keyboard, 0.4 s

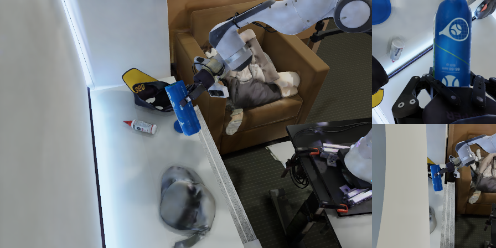R -29 777 784, -71 31 -63, 35 -63 -69, 73. Camera 973, 0 75 66, 100 0 0

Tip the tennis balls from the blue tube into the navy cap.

> a24 f49 w43 k13 e7 l13 x40
